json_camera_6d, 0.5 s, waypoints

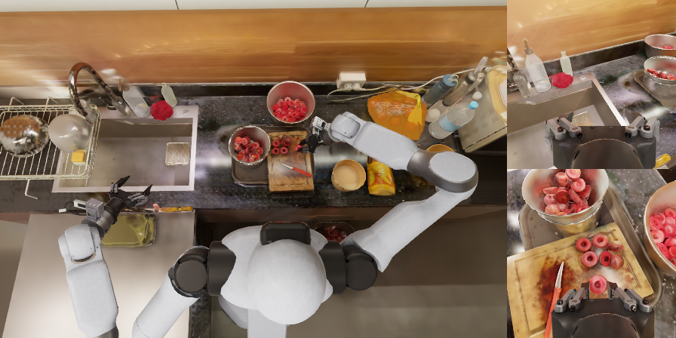R 200 -93 1239, -41 16 90, 32 -90 30, 29. L -410 43 1027, 27 -55 79, 94 34 -9, 90. Camera 1235, 0 -31 -95
{"right": {"position": [0.200, -0.093, 1.239], "rotation": [-0.857, -0.409, -0.314, 0.318, -0.899, 0.303], "gripper": 0.029}, "left": {"position": [-0.410, 0.043, 1.027], "rotation": [0.221, -0.766, -0.604, 0.937, 0.337, -0.085], "gripper": 0.090}}

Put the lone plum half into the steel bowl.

{"right": {"position": [0.170, -0.201, 1.201], "rotation": [-0.892, -0.296, -0.342, 0.194, -0.933, 0.303], "gripper": 0.025}, "left": {"position": [-0.410, 0.043, 1.027], "rotation": [0.221, -0.766, -0.604, 0.937, 0.337, -0.085], "gripper": 0.090}}
